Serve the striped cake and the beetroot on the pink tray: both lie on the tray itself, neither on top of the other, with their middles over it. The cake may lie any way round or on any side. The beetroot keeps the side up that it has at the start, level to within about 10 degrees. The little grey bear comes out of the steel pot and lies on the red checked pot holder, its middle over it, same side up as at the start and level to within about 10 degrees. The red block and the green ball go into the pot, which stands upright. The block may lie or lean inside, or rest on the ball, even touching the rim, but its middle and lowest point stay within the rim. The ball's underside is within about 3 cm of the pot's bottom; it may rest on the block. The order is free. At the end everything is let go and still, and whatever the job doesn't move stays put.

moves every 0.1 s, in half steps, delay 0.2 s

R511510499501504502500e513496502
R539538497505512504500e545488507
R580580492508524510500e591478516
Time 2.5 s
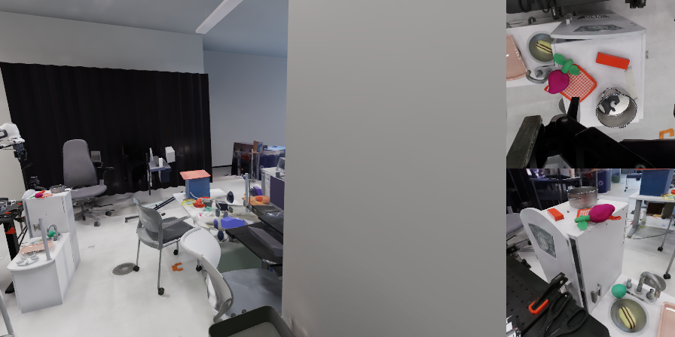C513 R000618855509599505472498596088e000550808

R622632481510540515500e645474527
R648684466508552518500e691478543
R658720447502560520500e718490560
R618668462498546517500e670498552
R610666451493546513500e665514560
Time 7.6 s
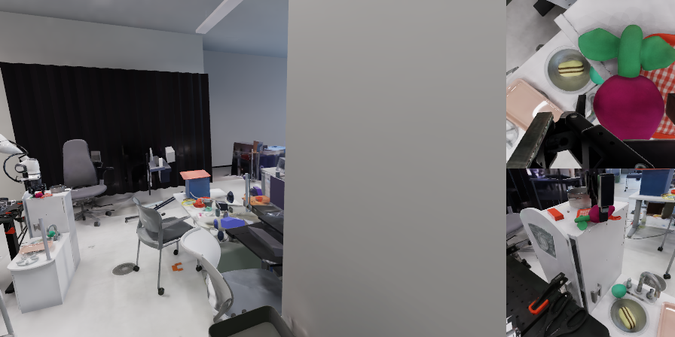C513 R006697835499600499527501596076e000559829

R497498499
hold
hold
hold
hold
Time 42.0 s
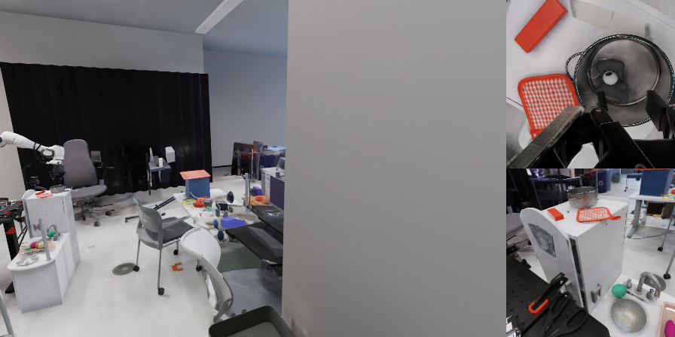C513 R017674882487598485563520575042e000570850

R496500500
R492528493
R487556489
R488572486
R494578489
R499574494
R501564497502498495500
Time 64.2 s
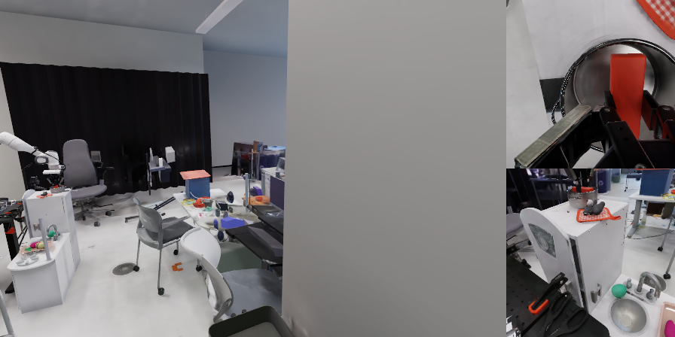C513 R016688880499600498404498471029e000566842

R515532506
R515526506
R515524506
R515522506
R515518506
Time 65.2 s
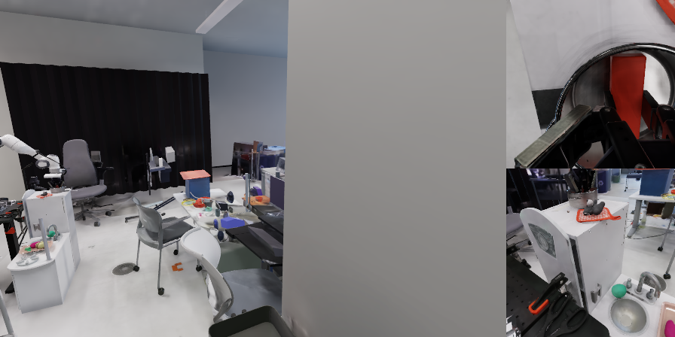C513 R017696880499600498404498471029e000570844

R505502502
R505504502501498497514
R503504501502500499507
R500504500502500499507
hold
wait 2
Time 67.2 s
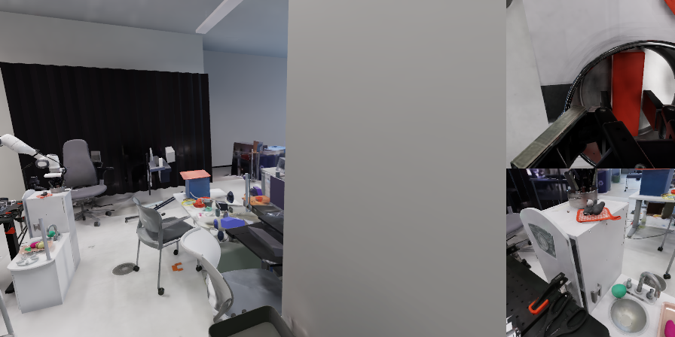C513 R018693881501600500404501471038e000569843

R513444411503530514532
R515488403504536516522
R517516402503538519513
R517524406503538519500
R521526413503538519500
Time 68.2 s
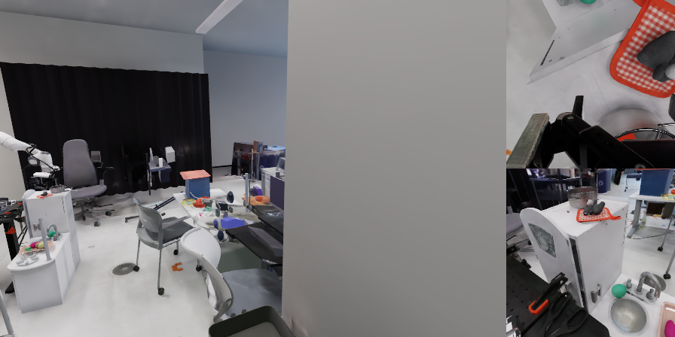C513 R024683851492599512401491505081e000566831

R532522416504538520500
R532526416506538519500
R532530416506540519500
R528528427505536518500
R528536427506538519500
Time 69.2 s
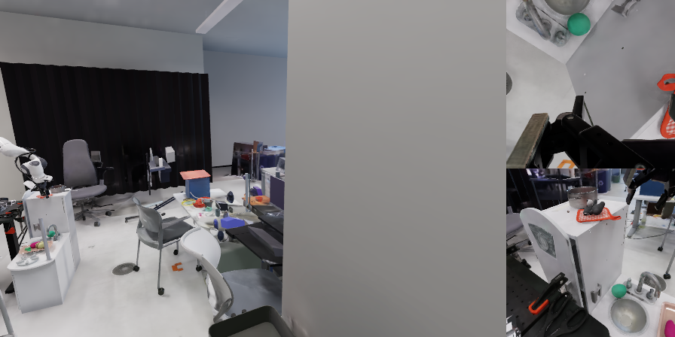C513 R031693820485595529415473545081e000576820

R515556457506536519500
R514564458507540521500
R511550471504532520500
R508562473507534521500
R507572476508538523500
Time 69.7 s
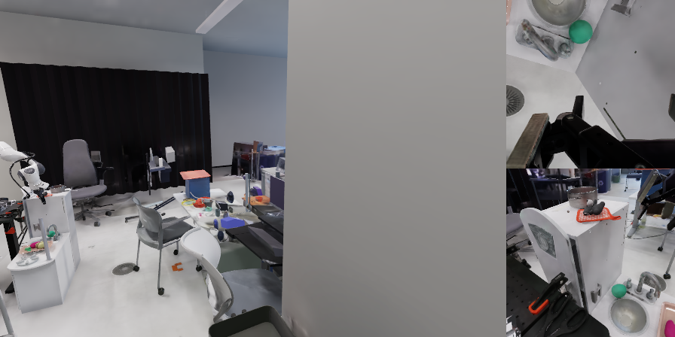C513 R032703811486591538430464562081e000584814

R507558484506532519500
R503570489509534520500
R503578494509536520500
R504568498508532518500
R503580501508534518500
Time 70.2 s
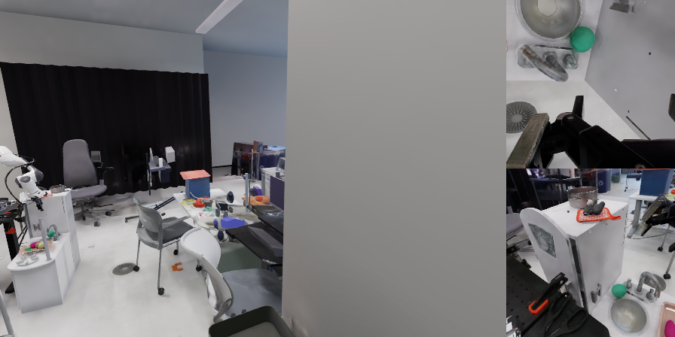C513 R032714806487588546448455572081e000591810

R503588505507536517500
R504586507504534516500
R501592511504534516500
R499596514505536518500
R498596517507536517500
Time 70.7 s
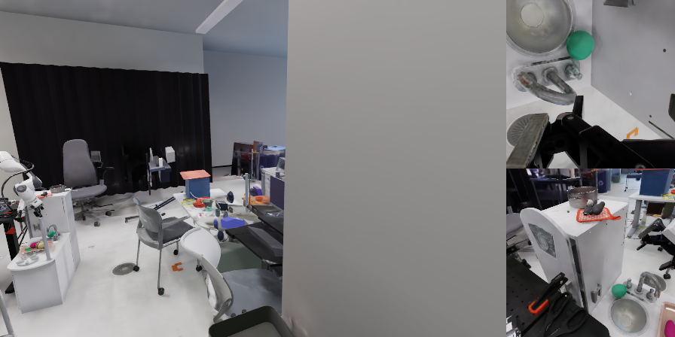C513 R030728807490584554467446578081e000599807

R494600517507536517500
R494602517507536517500
R492602518507536517500
R493604520507536517500
R494604519507536517500
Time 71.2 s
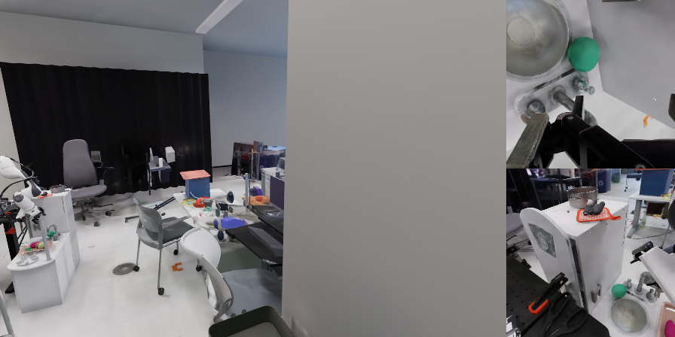C513 R027745810496580560489440579081e000608805

R496598518507534517500
R502576512505526513500
R506566511504524511500
R509556509503520510500
R509550509503518510500
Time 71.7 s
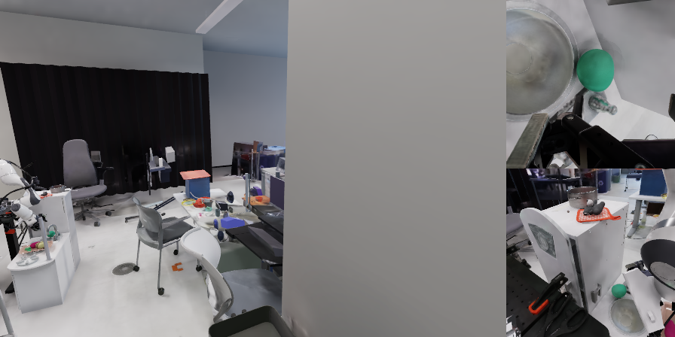C513 R023761813502577564508436577081e000618803

R507548508503516510500
R506544506502514508500
R507540505502512508500
R507536505501512506500
R507534505501510506500
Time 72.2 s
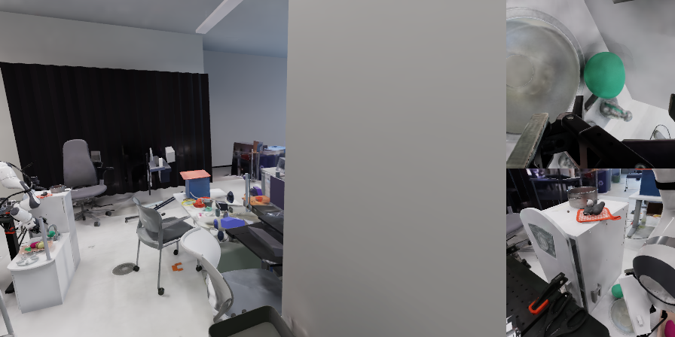C513 R022767815506576565518435574081e000623802

R507534505501510506500
R507532505501510506500
R507526505501508506500
R508522502501506506500
R508516502
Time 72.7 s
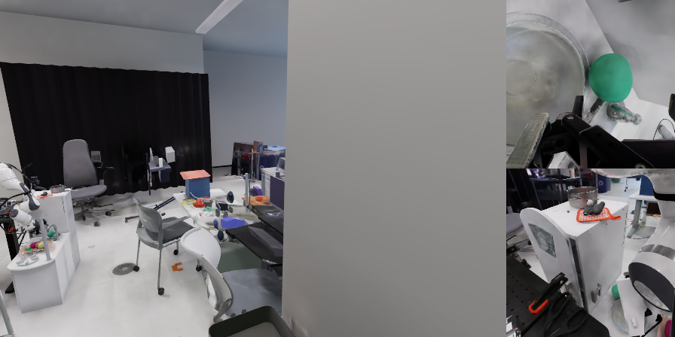C513 R022771815508575565522435572081e000625801

R510514501
R508514502
R508514502
R505514502
R503512501
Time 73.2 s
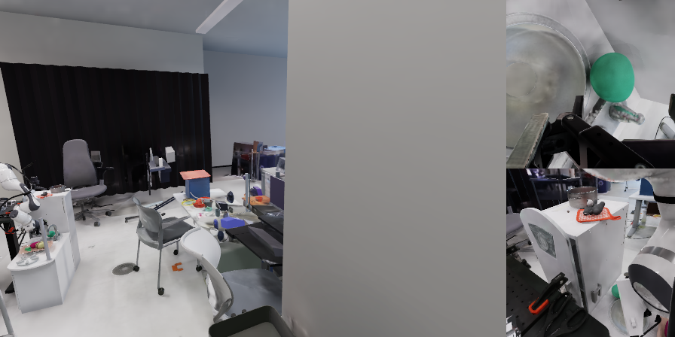C513 R023772816508575566524435572081e000626801

R500508500
hold
R496498502
R496496500
R494494501
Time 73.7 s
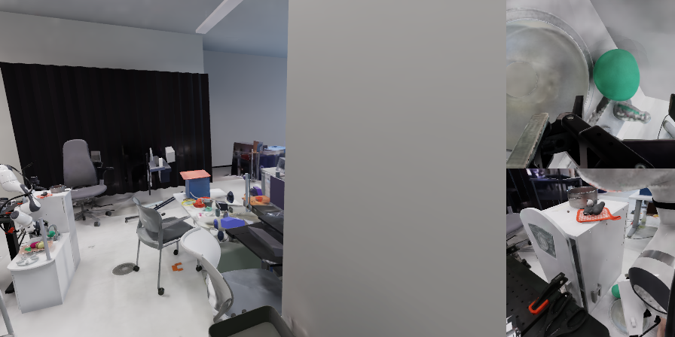C513 R024774816509575566526435571081e000629801

R494496501
R494494501
R496494502
R496494502
R496494502
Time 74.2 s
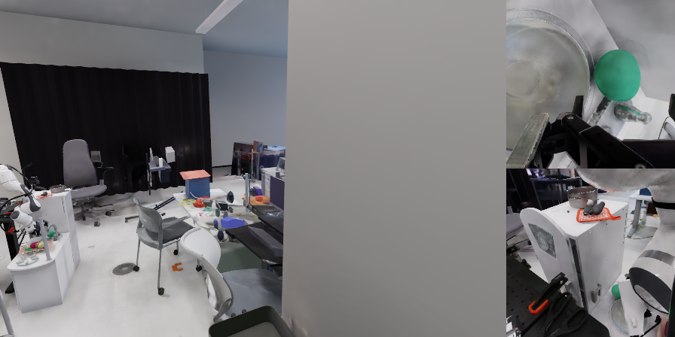C513 R023774815508575565526435572081e000629801

R498494501
R497494499
R497496499
R497496499
R497496499
R497498499
R495498498
R495500498
R495500498
R501522518
R506544536
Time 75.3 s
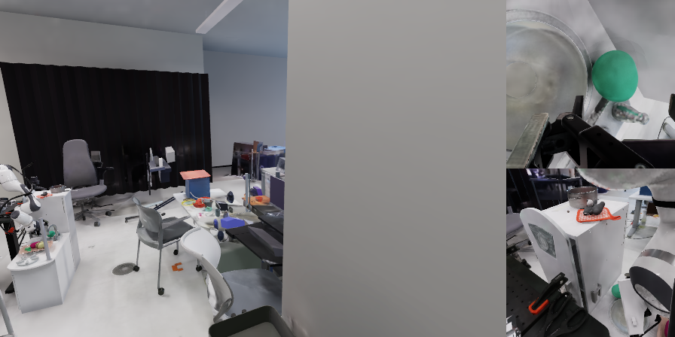C513 R023774816507575566526435571081e000629802

R509556545
R514568550
R521572543
R527570533497504495500
R530562525497506495500
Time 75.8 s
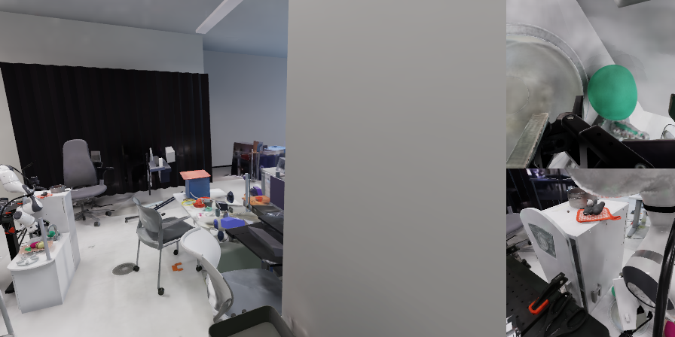C513 R021777822504575567525435571081e000632804

R530554518497506495500
R531548515497506495500
R532544512497506495500
R531542510496506493500
R529542511496506493500
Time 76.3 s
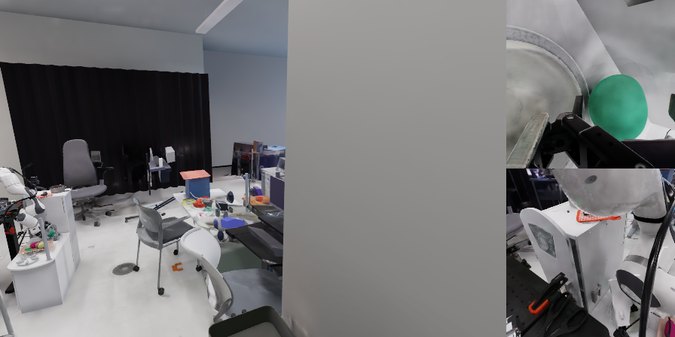C513 R021783827503574567525435572081e000638806

R526542511497506495500
R525538509497506495500
R525534504497508495500
R523530501497506495500
R525526500497506495500
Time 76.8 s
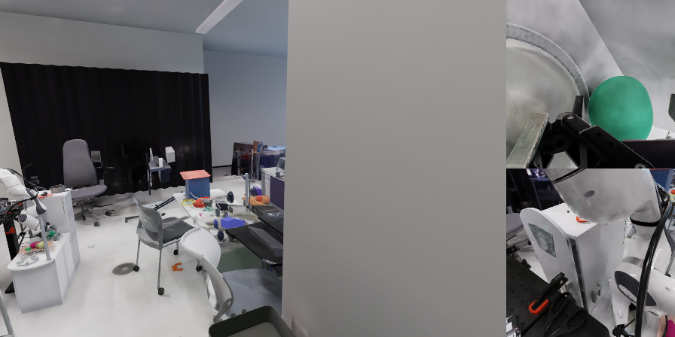C513 R022786829503575566525435572081e000641807

R524524498497506495500
R522524499497506495500
R519522501497506495500
R516516500500504496500
R513508499
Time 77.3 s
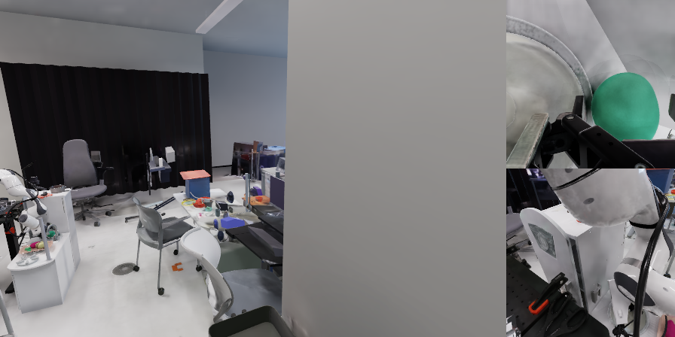C513 R023788829505575565525436572081e000643807

R511500499
R507496501
R504494503
R502494504
R502494504
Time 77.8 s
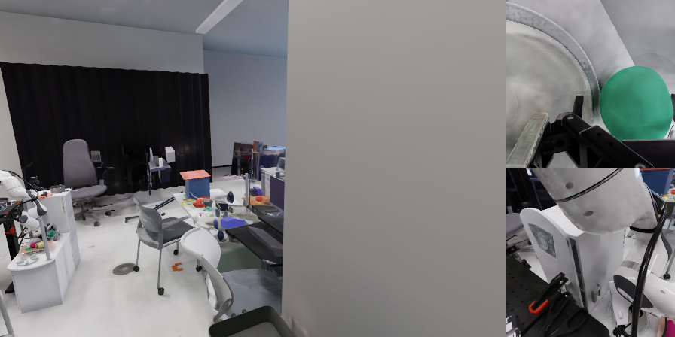C513 R025790829507576565526436572081e000646807

R502494504
R502494504
R500494504
R500494504
R500494504
R500494504
R497490506500500500460
R492486507500500500460
R492486511502500499460
R496484523502498499460
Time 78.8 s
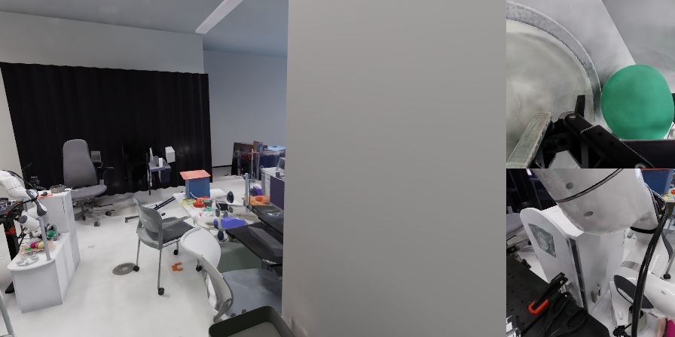C513 R025791828507576565526436572073e000645807

R493456504502496499460
R490432482501496497460
R488396461499496498460
R477370433496496502460
R472346429496496505460
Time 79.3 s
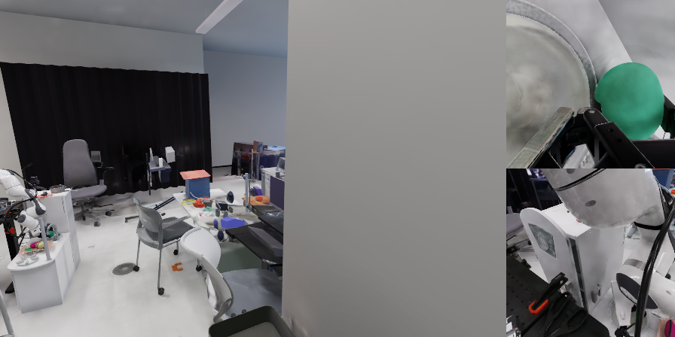C513 R027786826509575565526435571052e000641805

R466332434492494507490
R458374457493494508490
R453374473491492512490
R453372480489492513490
R457358480487492514490
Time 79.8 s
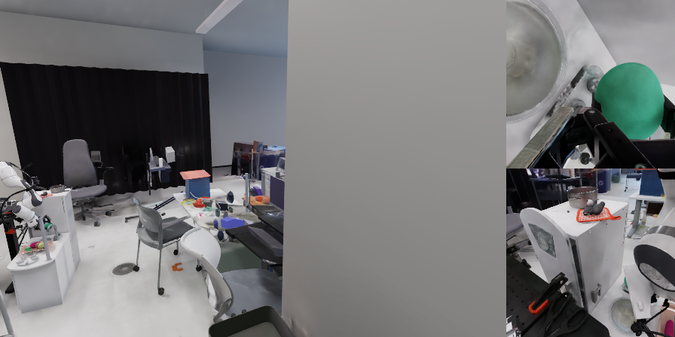C513 R032762817513576564525435572052e000620803

R462340477485494515490
R464330476485496515490
R463328475484496516490
R461332478483498514490
R460336481483498514490
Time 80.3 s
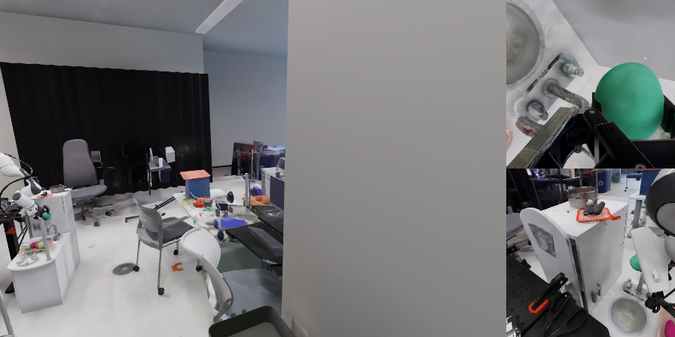C513 R035736815511579560523439576052e000600806

R458340494481498515490
R455342504479498516490
R452348524475498516490
R448354542472500515490
R443370566469500515490
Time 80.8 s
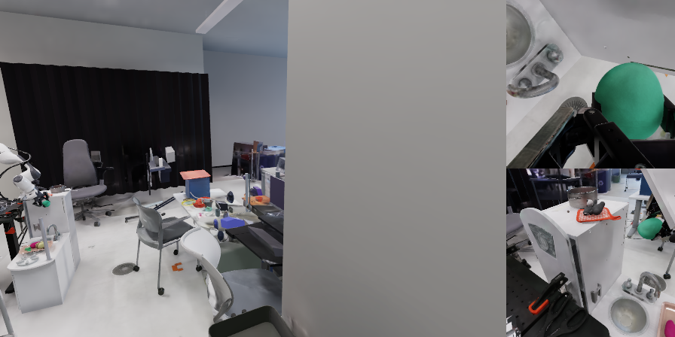C513 R037706816509584553523446581052e000581812

R437384580467502514490
R436414579467502511490
R439440568468504508490
R444460556470504507490
R453480526476504506490
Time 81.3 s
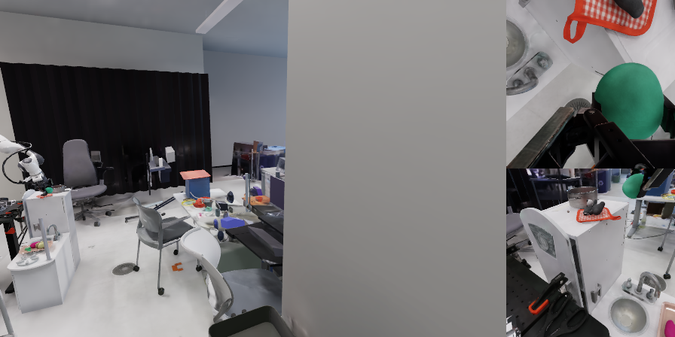C513 R034682834505591540523460589052e000567822

R456486524476504506490
R457488530475504505490
R457486542473504506490
R463488532477504504490
R464486538477504504490
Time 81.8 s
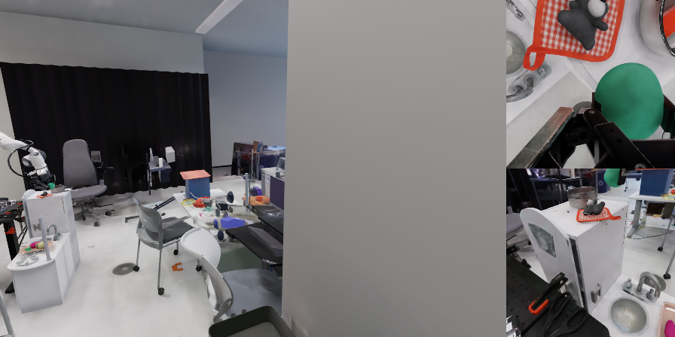C513 R029677848502595530524470593052e000562828

R464486538474504503490
R462486544474504503490
R469488531478504501490
R471486534478504501490
R474486535476504502490
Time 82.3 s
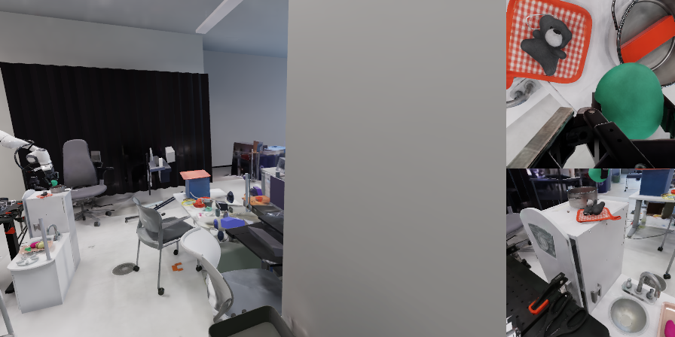C513 R025674863500598520523480595052e000561833

R474484544473504501490
R481484531476504502490
R481508531477504504490
R482532526475504505490
R484550525475504505490
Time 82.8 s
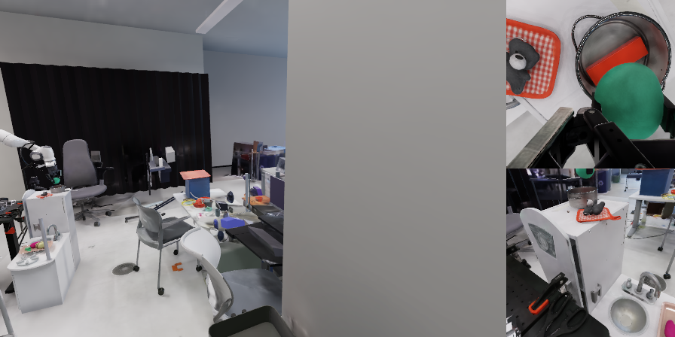C513 R021672877501599512523488597052e000561838

R491566509478504505490
R500570496481504503490
R509564479485504501490
R516554471488504500490
R514544472490504499490
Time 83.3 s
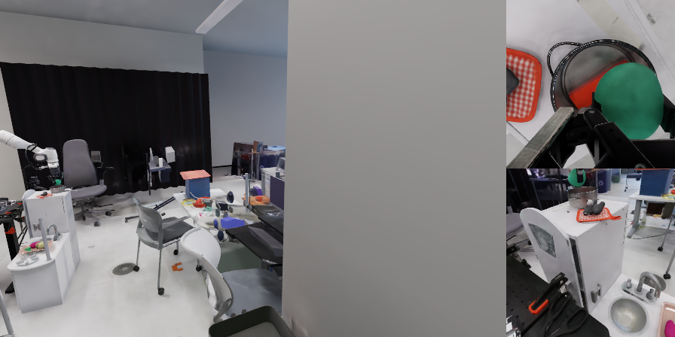C513 R016680885498600505523496597052e000564843

R513534474492504498490
R513528477492504498490
R511526478494504497490
R511524478495504498490
R504520477495504498490
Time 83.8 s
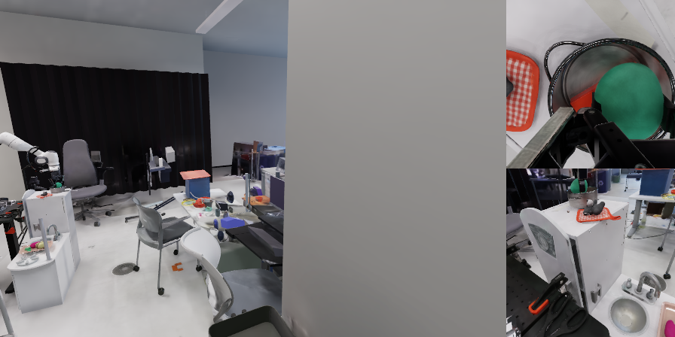C513 R017687884498600503524498597052e000567845

R498514476495504498490
R496510477495504498490
R496508477495504498490
R496506477495504498490
R496506477495504498490
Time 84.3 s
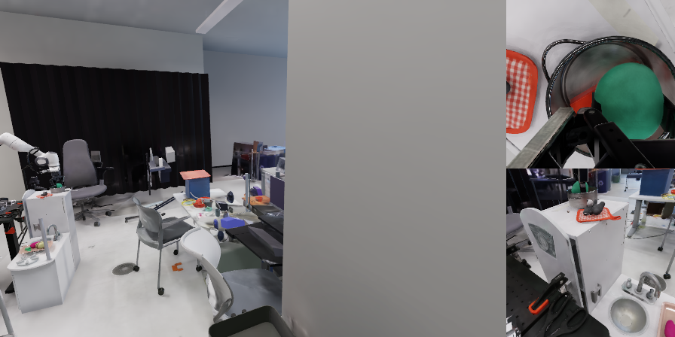C513 R017689884499600502524498597052e000567846

R496506477495504498522
R497506479496502500522
R498502480496500500522
R499498487496500500514
R501496493
R499496498
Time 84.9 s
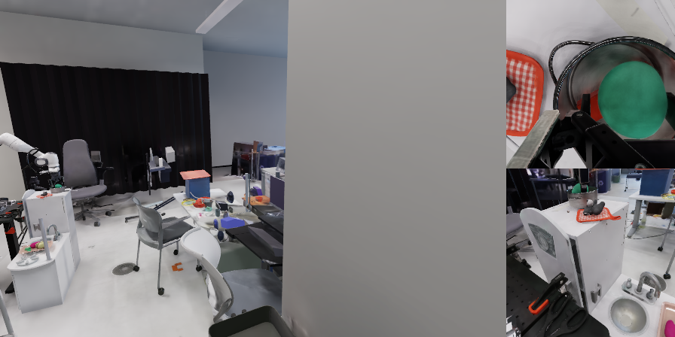C513 R017691882499600501525499597071e000567845

R497496499
R498496501
R498496501
R496496502
R496498500
R496498500
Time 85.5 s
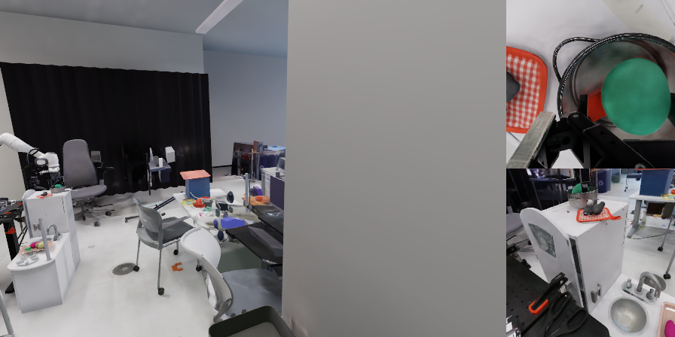C513 R017690881499600500525500597074e000567845

R496500500
R496500500
R496500497
hold
hold
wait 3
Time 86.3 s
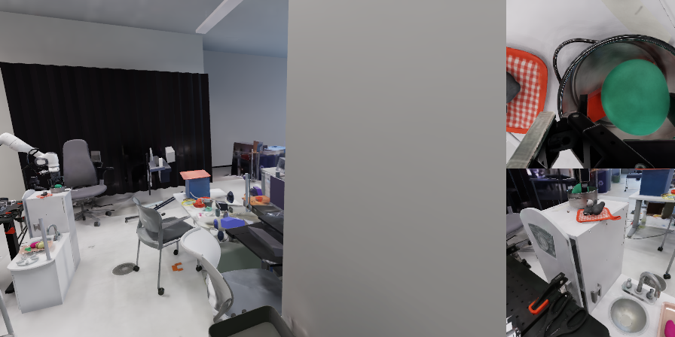C513 R017690881499600500525500597074e000567845

hold
R501474502
R500450500
R501416502502500499515
R504394503502500499515
R504380503502500499512
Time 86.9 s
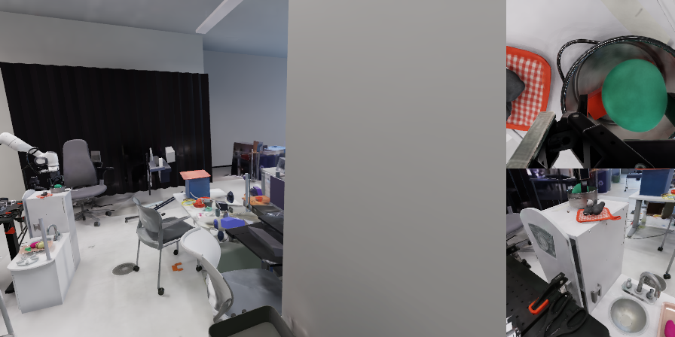C513 R016687881498600500525501597075e000566844

R505378504
R506414503
R507454505
R510488506
R510506506
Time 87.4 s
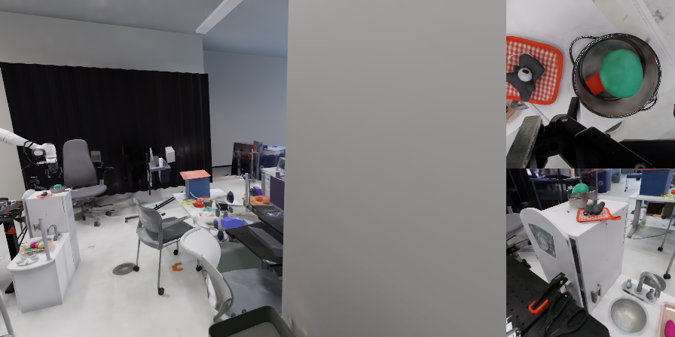C513 R016667880499600501525499597088e000560839

R513508507
R513508507
R513508507
R513506507
R512502505
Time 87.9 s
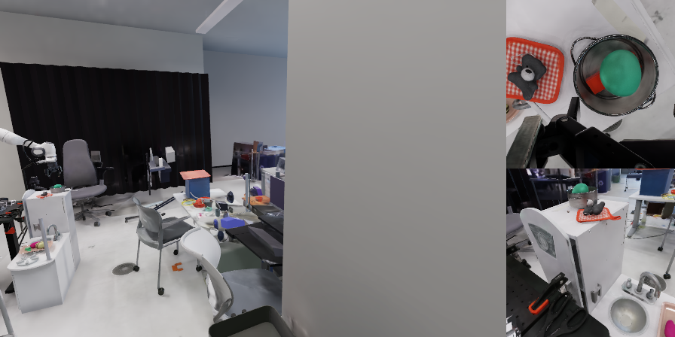C513 R015666880498600501525500597088e000559839

R509500504
R505498502
hold
hold
hold
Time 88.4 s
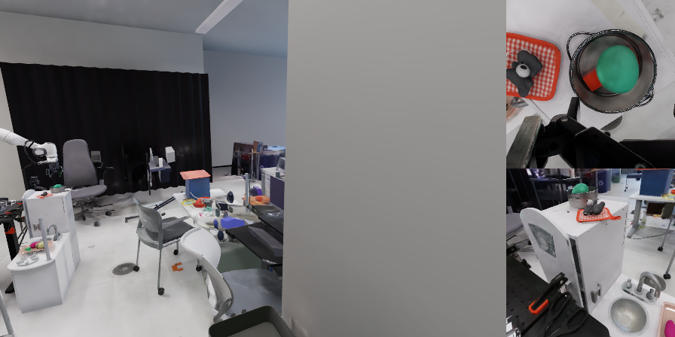C513 R017667881499600500525500597088e000560840

R496500497
hold
hold
hold
hold
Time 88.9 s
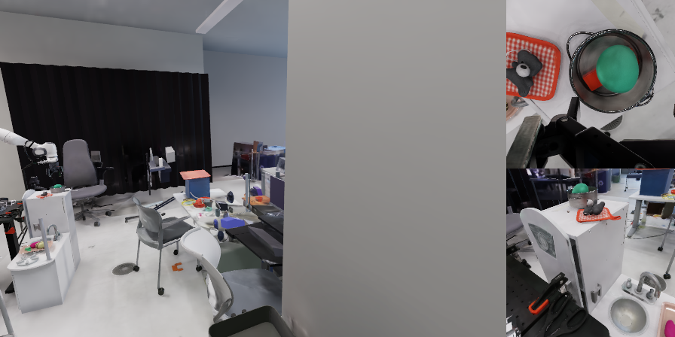C513 R017667881499600500525500597088e000561840

hold
hold
hold
hold
hold
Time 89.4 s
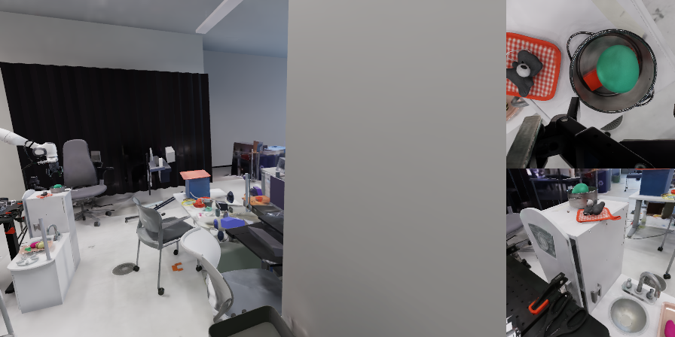C513 R017667881499600500525500597088e000561840

hold
hold
hold
hold
hold
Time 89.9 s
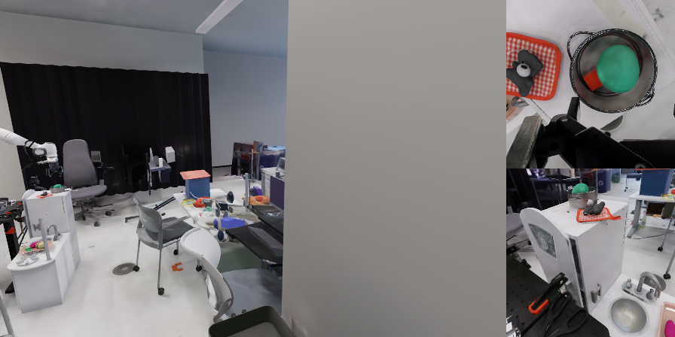C513 R017667881499600500525500597088e000561840

done
